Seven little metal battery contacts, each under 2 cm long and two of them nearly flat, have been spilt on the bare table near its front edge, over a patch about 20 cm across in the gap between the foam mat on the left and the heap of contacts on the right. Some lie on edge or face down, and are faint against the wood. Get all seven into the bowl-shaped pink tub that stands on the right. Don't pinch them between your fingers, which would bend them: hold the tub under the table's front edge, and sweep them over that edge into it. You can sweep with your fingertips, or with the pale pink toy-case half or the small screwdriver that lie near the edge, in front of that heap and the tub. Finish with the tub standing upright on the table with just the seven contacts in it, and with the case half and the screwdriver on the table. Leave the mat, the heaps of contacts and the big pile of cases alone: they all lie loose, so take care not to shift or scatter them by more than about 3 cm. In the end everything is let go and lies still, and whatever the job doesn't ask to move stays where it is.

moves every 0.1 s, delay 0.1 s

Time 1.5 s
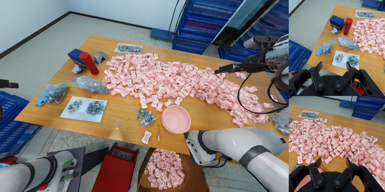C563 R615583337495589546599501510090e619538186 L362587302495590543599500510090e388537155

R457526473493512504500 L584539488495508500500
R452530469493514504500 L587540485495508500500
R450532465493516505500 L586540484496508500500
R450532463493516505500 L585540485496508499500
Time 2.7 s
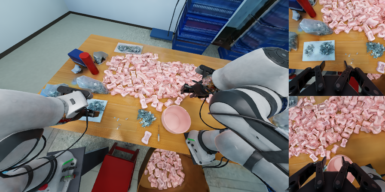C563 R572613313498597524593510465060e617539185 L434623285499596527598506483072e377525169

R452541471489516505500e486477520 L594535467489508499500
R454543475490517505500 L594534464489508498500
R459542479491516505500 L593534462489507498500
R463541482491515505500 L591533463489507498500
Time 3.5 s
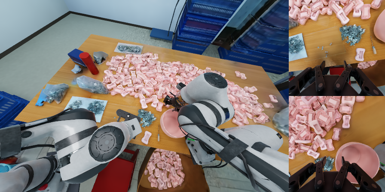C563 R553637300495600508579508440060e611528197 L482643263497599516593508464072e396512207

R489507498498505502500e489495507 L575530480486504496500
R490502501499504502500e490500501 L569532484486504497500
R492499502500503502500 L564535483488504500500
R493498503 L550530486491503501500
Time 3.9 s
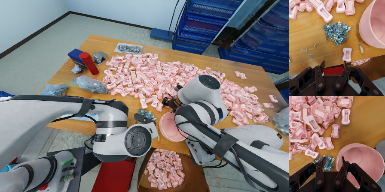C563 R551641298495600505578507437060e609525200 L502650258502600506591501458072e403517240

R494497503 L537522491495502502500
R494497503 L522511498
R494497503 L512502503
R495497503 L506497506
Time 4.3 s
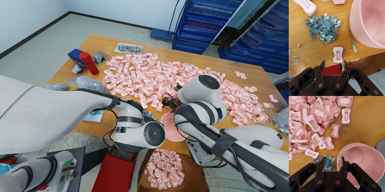C563 R550641299494600505577508436060e608525200 L512658253501600497590498456072e411526254

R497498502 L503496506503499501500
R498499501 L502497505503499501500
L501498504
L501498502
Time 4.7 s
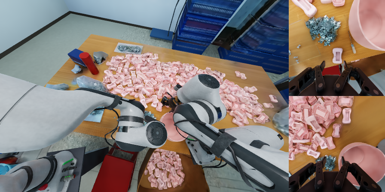C563 R549640299493600505576509436060e607525200 L513658254500600499590499456072e412527254

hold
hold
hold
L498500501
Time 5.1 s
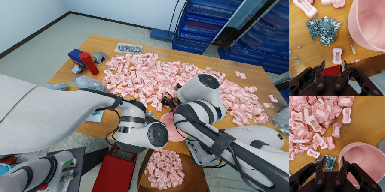C563 R549640299493600505576509436060e607525200 L513658254500600500590500456072e413527254

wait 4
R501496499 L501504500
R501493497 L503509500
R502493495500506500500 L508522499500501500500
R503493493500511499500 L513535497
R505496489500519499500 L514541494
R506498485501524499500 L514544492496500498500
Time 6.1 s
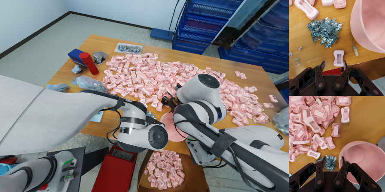C563 R549640299493600505572508431060e607526199 L513662256498600504590503456072e415528254

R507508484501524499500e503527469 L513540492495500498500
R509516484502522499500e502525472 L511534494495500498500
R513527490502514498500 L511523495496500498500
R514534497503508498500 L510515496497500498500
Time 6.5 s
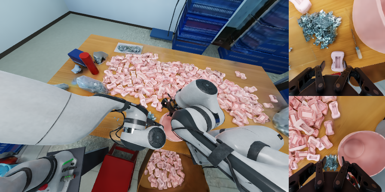C563 R547643294494600505554507416060e607529195 L514671255498600503589503455072e420533257

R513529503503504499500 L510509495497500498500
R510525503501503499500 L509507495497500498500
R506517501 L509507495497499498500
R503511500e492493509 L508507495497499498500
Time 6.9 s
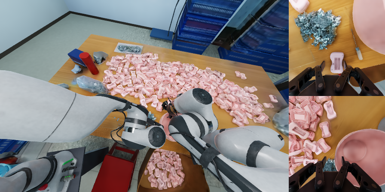C563 R550650294496599509550510414060e604530194 L514672255498600502589502455072e421534258

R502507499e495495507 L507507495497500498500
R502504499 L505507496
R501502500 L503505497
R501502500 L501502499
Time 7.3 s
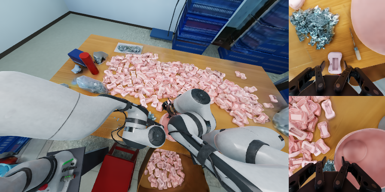C563 R551652294496600508548509413060e603529196 L516674254500600500589500455072e421535259

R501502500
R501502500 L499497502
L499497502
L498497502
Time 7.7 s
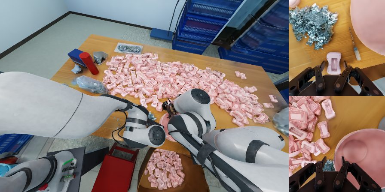C563 R551652294496600508549509413060e603529196 L516675253500600499590499455072e422536260

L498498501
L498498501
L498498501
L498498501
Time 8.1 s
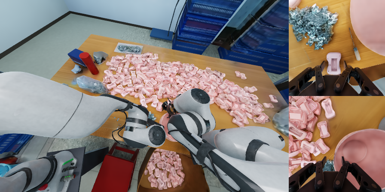C563 R551653294496600507550508414060e602529197 L517674254500600499589499455072e422536260

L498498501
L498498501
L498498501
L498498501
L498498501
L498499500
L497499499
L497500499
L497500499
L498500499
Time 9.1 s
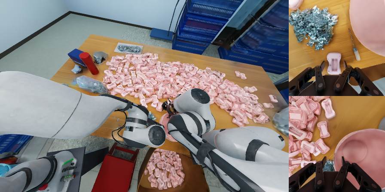C563 R551653294496600507549508413060e602529197 L517674254501600500589499455072e422536259

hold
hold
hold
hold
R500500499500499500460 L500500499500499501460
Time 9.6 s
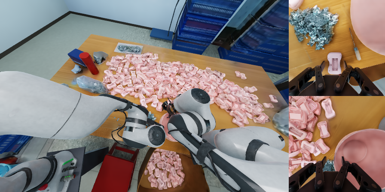C563 R551653294496600507549508413060e602529197 L516674254500600500589500455072e422536259

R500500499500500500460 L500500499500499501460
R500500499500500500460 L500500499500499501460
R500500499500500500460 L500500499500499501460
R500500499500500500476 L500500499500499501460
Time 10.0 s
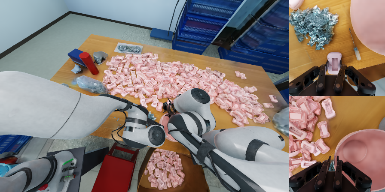C563 R551653294496600507550508414022e602529197 L516674254500600500589500455044e422536259

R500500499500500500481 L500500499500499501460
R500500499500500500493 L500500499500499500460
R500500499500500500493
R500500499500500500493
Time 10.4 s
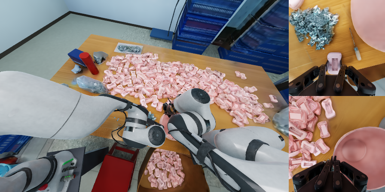C563 R551653294495600507550509414007e602529197 L516674254500600500589500455044e422536259

hold
hold
hold
hold
L501497500
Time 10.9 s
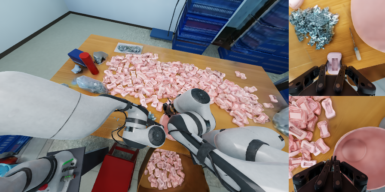C563 R550653294495600507550509414007e603529197 L516674254500600500590500455044e422536259

L500494500
L499481501500501500490
L498469502
R501494500 L490459509500506500490
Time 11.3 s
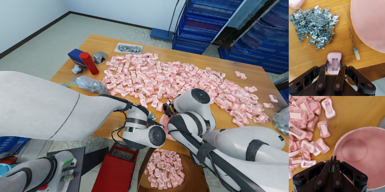C563 R550653294495600507550509414007e603529197 L516672253500600500590500457044e421534258

R501488499e505514483 L481454516499510500490
R496473494e514524472 L466463528499517499490
R492459491501499499493 L453474537498522499490
R474458480503487499493 L439487547497528498490
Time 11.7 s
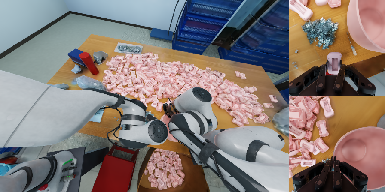C563 R550650292494600504549507413007e605530195 L513660258500600499585499448044e413528255

R458463471505477498493 L432495552496533498490
R444476458505469497493 L427499557496537496490
R438487450504465497493 L426499559496539495490
R437494445503463496493 L428498558496539494490
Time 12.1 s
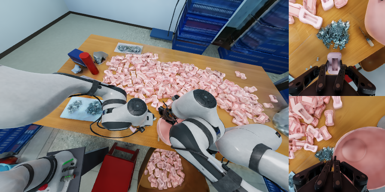C563 R537641282491599505567510426007e613534189 L492658275499600495564497423044e399522256

R435498442501462496493 L430497557496539494490
R434501439499461496493 L440496551497536494490
R433501437498461497493 L447495546497533495490
R435501437498461498493e471474530 L460496536498527496490
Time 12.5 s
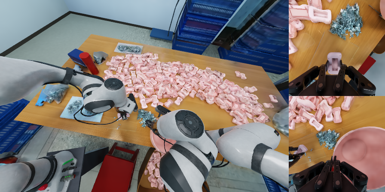C563 R520640263491599506590511457007e614534190 L469659293499599490531490406044e386521257

R436500437498461498493e468475530 L471497528498523496490
R439499438498461498493 L486504518499517496490
R440497438498461499493 L495510512500512497490
R442496438498461499493 L502520507500508497490
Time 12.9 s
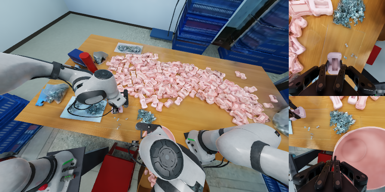C563 R504642243491600502600509496007e610530195 L458659302498599488513488402044e380521258

R444494437498461499493 L505529506500506497490
R447493437498462500493 L509533505499505496490
R449491437498462500493 L512534504499504495490
R452490439498461501493 L514527504499502495490
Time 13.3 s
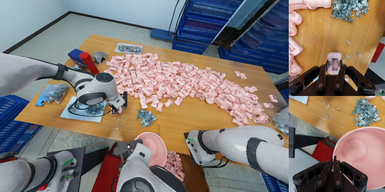C563 R491644223493600499594507534007e602528198 L456665302496599488508489401044e381523261

R454489440498461501493 L514519506500502495490
R457488442498461501493 L514511508500501495490
R459487444498461501493 L513506510501501496490
R465490450498461500493 L512504511502501496490
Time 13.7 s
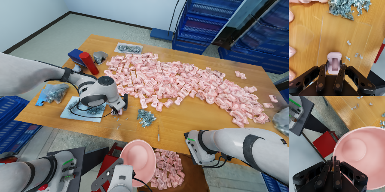C563 R481645205494600495573507568007e594529199 L456670301497599486508487401044e381526265

R468493456499461500493 L512504510502501496490
R469510465500462501493 L512504510502502496490
R467525473501462501493 L510504507500501497490
R469546486502464502493 L508504504
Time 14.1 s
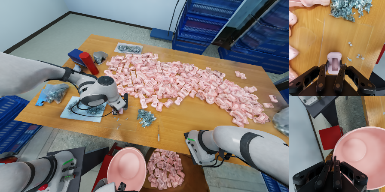C563 R477649190498600491542509590007e587532199 L457670303499599488507489401044e381526266

R469561495502466502493 L505503502
R468570501501468503493 L502502501
R468573502500469504493
R467571502500470505493e459554486 L499498500
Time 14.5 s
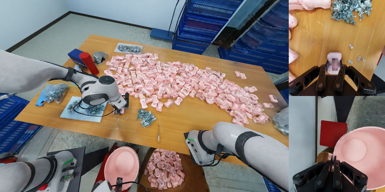C563 R477670189504600492508508599007e577542196 L459672303501599487507487401044e380529269

R466569501499470505493e461555490 L498497500
R466558505498472505493 L498497500
R466550509498474505493 L498497500
R464527519497482505493 L498497500
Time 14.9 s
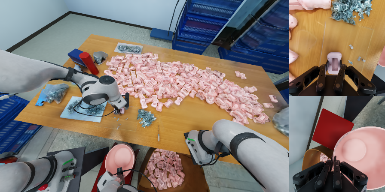C563 R476694194507600494478507597007e567556192 L460672303501599487507487401044e380529269

R462508528497490505493 L497497500
R461491533496495505494 L497497500
R462482534496498505493 L497497500
R466479525496499505494 L497497500501500501514
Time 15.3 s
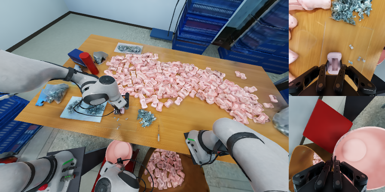C563 R474703206508600496467507594007e560563195 L460672303501599487507487401044e380529269

R470479517496499505493 L497498499
R474480504496499505493 L498498499
R477480495496499505493 L498499498500500501496
R479480490496499505493 L498500497500500501489
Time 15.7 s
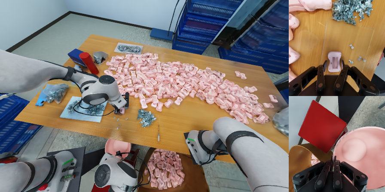C563 R471703215507600495467507594007e557562198 L460671304501599488506488401057e380528269

R479480489496499505493 L498501496500500500490
R479480490497499504493 L499501497
R479480490497499504493 L499501498
R481482491497499504493
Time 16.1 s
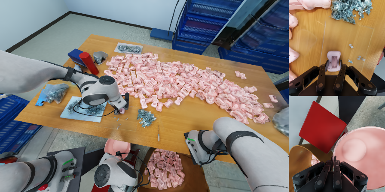C563 R470702214506600494467507594007e557562198 L459671303500599488506488401046e380528268

R485486495498499503493
R492492499
R497499502
R500503503
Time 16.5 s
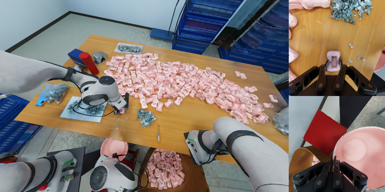C563 R466697212503600492466509594007e557560199 L459671303500599488506488401046e380528268

R502505502
R502505500
R502504500
R501504501
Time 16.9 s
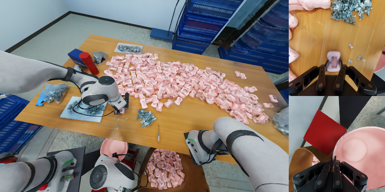C563 R466697212503600491466509594007e557560200 L459671303500599488506488401046e380528268

R500503502
R500503503
R499502503
R499501502
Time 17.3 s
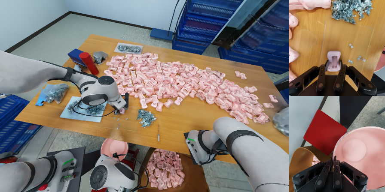C563 R466698212503600492466509594007e557560200 L459671303500599488507488401046e380528268

hold
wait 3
L501500497
L501500494
L500500485499502500500
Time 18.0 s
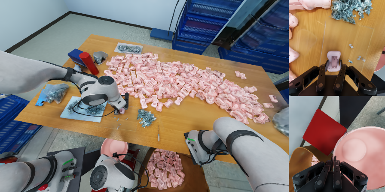C563 R466698212503600492465508593007e557560200 L459671303501599488507488401046e380528268

L500500478
L499500467500503501500
L498500460
L497499456500502501500
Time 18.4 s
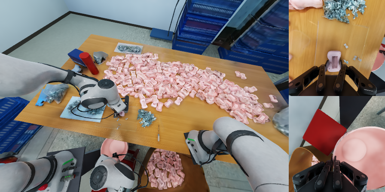C563 R466698212503600492465508593007e557560200 L459672297500599487503487401046e381527266

L496498455501502501500
L495498456
L495497456
L495497457
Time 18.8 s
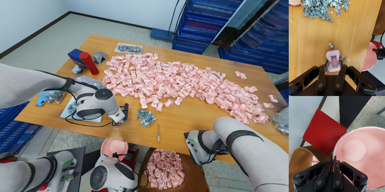C563 R466698212503600492466508594007e557560200 L459673282500599487501487401046e382523261

L496497458
L497497460
L498497464
L499497474
